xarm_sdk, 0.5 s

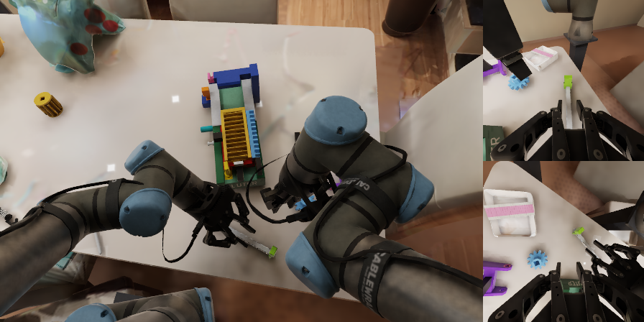R 313 10 108, -11 21 -97, -47 85 24, 36. L 245 87 46, -26 -66 -70, -93 36 0, 34. Camera 84 12 758, 45 15 -88, 16 -98 -8
right.set_servo_cartesian([312.6, 9.5, 108.4, 166.4, -0.1, -151.0])
right.set_gripper_position(351)
left.set_servo_cartesian([245.5, 86.8, 45.9, 179.8, -45.2, -111.0])
left.set_gripper_position(327)

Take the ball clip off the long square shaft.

right.set_servo_cartesian([235.6, 6.5, 88.1, 175.3, 14.0, -120.7])
right.set_gripper_position(348)
left.set_servo_cartesian([245.4, 86.8, 45.8, 179.8, -45.3, -111.0])
left.set_gripper_position(329)
